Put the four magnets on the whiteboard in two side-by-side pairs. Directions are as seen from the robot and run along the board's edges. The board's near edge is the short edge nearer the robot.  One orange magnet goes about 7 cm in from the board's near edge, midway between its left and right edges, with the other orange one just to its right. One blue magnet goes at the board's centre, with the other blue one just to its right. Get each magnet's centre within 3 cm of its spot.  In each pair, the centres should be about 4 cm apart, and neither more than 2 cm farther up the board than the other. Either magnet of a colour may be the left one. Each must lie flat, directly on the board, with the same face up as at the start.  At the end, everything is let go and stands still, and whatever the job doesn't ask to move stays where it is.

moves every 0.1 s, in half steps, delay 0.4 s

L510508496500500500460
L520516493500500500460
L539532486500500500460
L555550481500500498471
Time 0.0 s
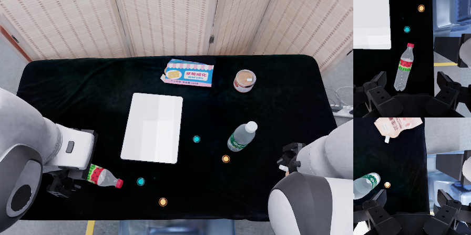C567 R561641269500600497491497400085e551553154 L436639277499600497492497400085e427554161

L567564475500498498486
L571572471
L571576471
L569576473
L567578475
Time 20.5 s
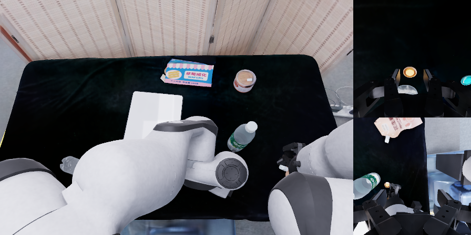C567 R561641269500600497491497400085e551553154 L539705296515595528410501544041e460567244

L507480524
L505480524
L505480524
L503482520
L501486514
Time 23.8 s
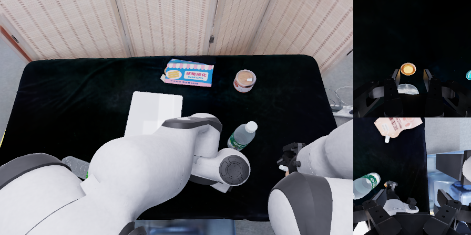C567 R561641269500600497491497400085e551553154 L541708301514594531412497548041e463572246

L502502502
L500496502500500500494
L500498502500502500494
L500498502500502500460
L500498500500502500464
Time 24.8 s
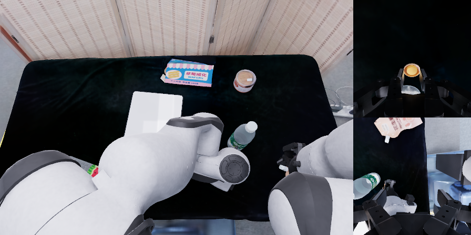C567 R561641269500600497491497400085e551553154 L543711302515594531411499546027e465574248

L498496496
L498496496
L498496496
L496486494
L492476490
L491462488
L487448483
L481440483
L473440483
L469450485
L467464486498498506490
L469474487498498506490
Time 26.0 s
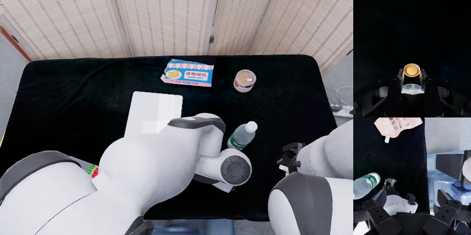C567 R561641269500600497491497400085e551553154 L545709301518594531412501547027e465573247

L471482489498500506490
L472484489498500506490
L474482489498500506490
L476482491
L482484495
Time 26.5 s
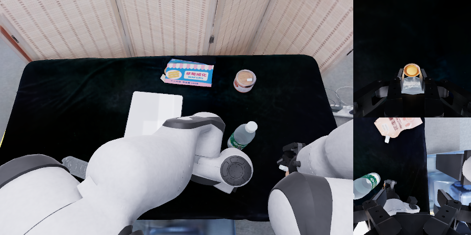C567 R561641269500600497491497400085e551553154 L545705300518593531412502547027e462570245

L490488498
L496496498
hold
L504506500
L506506502
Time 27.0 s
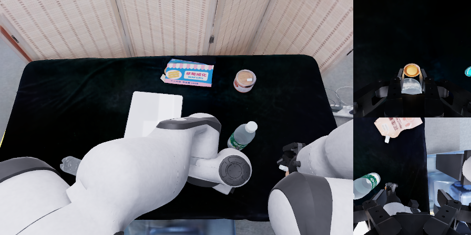C567 R561641269500600497491497400085e551553154 L541703299516594530412500547027e461568244

L506506502
L506506502
L506506502
L506506502
L506506502
L506506502
L494500506500494500490
L479496511500486500490
L457488516500472500490
L437482521500458500490
L423476522502450500490
L415468518502444500490
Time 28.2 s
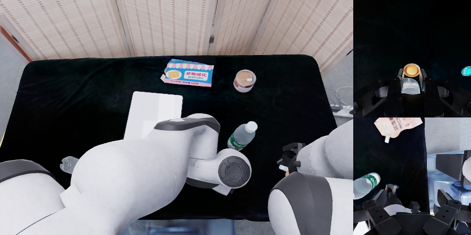C567 R561641269500600497491497400085e551553154 L540702298515594530411499546027e460567243

L415464512504442500490
L418464508504442500490
L422466504504442500490
L426470505504442500490
L430472503504442500490
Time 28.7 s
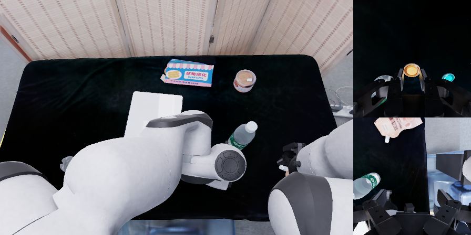C567 R561641269500600497491497400085e551553154 L531702303507595531403500524027e459565242

L432474503504440500490
L434476503504440500490
L434476505504442498490
L434478505504442498490
L434478505504442500490
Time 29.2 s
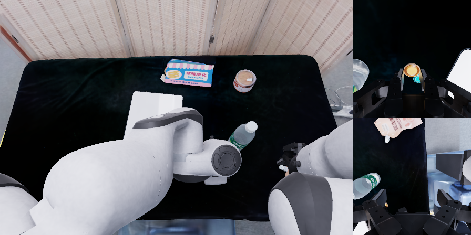C567 R561641269500600497491497400085e551553154 L518700306494595532401499485027e456562239

L434478505504442500490
L436478505506442500490
L438480507506442500490
L438480507506440500490
L438482509506440500490
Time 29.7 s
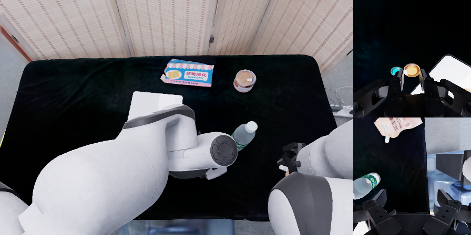C567 R561641269500600497491497400085e551553154 L509700308484595528411498455027e455561237

L439482513506440500490
L439484515506442500490
L437484517506442500490
L435488519506442500490
L431492521506440500490
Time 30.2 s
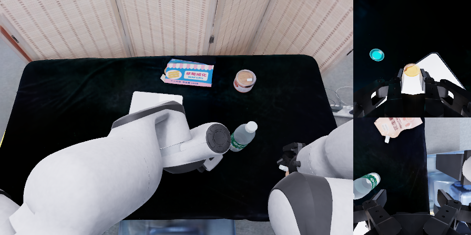C567 R561641269500600497491497400085e551553154 L498700309475595520431497427027e454560237

L427498523506440500490
L423506524504440502490
L427514525504448502490
L437522523504458502490
L451526522504468500490
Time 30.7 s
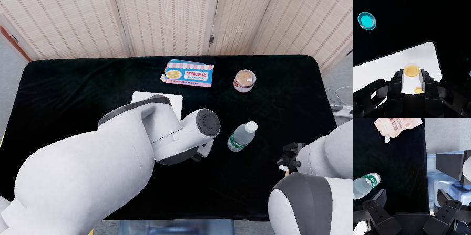C567 R561641269500600497491497400085e551553154 L486700312468594510464497407027e453561239

L465530516504478500490
L479530515504486500490
L487528515506490500490
L493520516506492500490
L497518516506494500490
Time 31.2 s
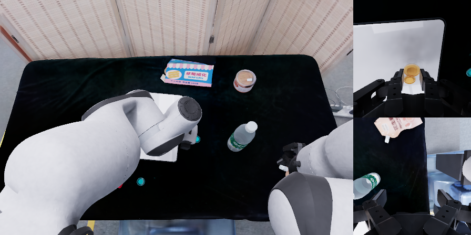C567 R561641269500600497491497400085e551553154 L474703314466594502486497401027e451562241

L497518518506494500490
L497516518506494500490
L497516518506494500490
L497514516508496500490
L497512516508496500490
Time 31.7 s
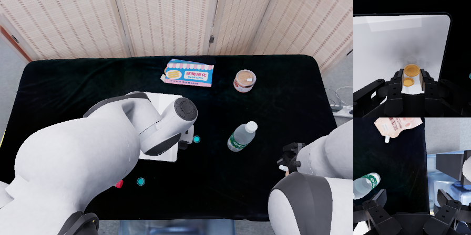C567 R561641269500600497491497400085e551553154 L473707314466594500488496401027e451564243

L497510516508496500490
L495508516508496500490
L495506516508496500490
L495506516508496500490
L495504516508496500490
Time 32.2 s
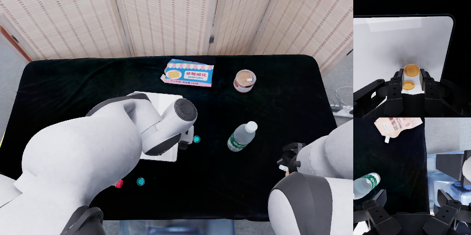C567 R561641269500600497491497400085e551553154 L473709314466594500488496401027e452565245

L495504516508496500490
L495504516508496500490
L495504516506496500514
L495502514506498502514
L498502510504500502514
L500500506504500502510
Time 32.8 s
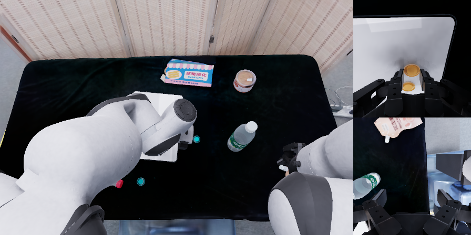C567 R561641269500600497491497400085e551553154 L473709314467594500489496401027e452565245

hold
hold
hold
hold
hold
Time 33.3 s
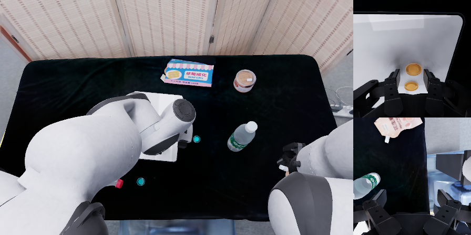C567 R561641269500600497491497400085e551553154 L472710316466594502491499400041e452565245

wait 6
L500488500
L498474498
L493460480498500498500
L486446457498500494500
L477444431497500488500
L470444407495500480500
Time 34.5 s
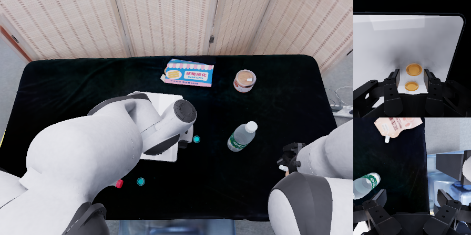C567 R561641269500600497491497400085e551553154 L473710316466594503491499400042e452565245

L467452390493500472500
L463460382494502468500
L461468382494502466500
L461472382496502466500
L465478388495502470500
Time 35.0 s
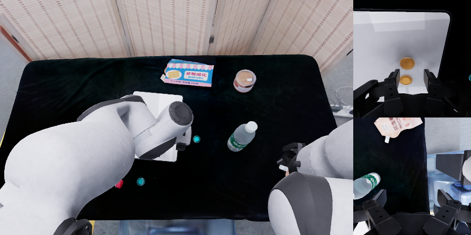C567 R561641269500600497491497400085e551553154 L471705310471596503491500400042e449560239

L469480400497502474500
L474482415499502478500
L479484429499502482500
L481486441501502486500
L482486451500502490500
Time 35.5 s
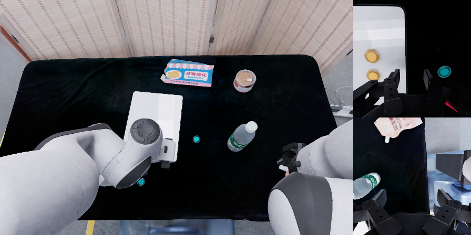C567 R561641269500600497491497400085e551553154 L466703294488599500491499400042e441553229

L484488459500502492500
L486486465500502492500
L487488469502502494500
L485490469
L486490467
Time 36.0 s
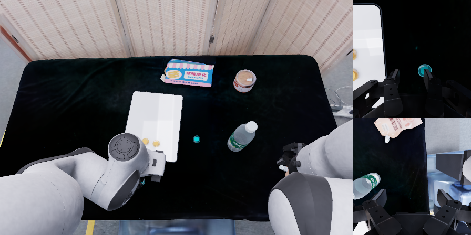C567 R561641269500600497491497400085e551553154 L463704284497600498491498400042e439550224

L485490469
L487488475
L489486481
L489484485
L491484486
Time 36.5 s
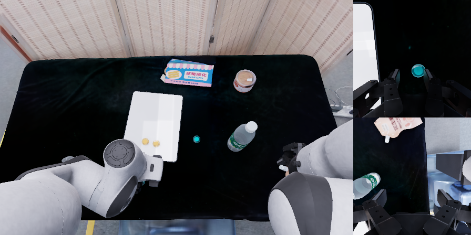C567 R561641269500600497491497400085e551553154 L462705281498600499490498400042e438550223

L491484486
L491484488
L492488492
L494492496
hold
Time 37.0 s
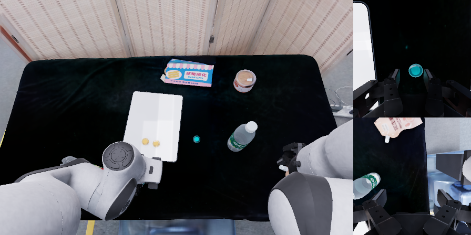C567 R561641269500600497491497400085e551553154 L462705280499600499490499400042e438550222

hold
L504504502
L504506502
L502506502
L502506502
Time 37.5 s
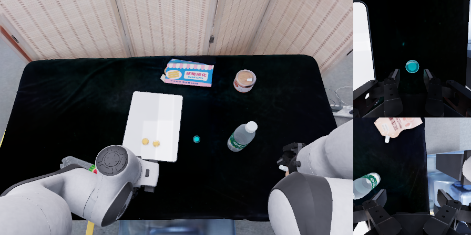C567 R561641269500600497491497400085e551553154 L460702278499600500490500401042e437548218

L502506502
L502506502
L502506502
L502506502
L504518502498498498500
L504532500
L504544502
L504552502
L504550504
L502544506
L502532508
L502524508
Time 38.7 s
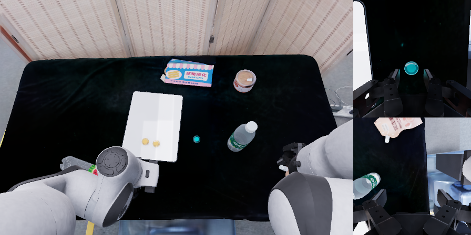C567 R561641269500600497491497400085e551553154 L461705278500600500490500400042e438549221

L504516508
L504510508
L504508508
L502506508
L502506508
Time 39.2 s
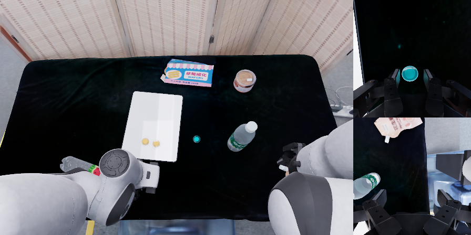C567 R561641269500600497491497400085e551553154 L461711277501600498491498400042e440552229

L502506506
L502506506
L504506504
L504504502
L504502502
hold
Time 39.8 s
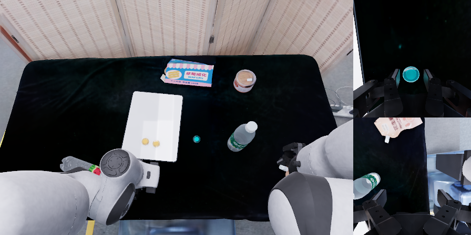C567 R561641269500600497491497400085e551553154 L461712278501600499490499400042e440553230

hold
hold
hold
hold
hold
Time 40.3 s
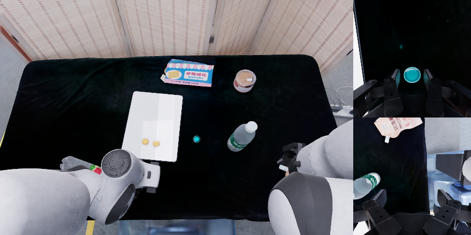C567 R561641269500600497491497400085e551553154 L461713278500600499490499400042e440553230

hold
L502502500498500500494
L502502500498500500494
L502502500498500500494
L502504498
L502502498
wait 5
L502502496500500500465
L502502496500500500465
L502502496500500500465
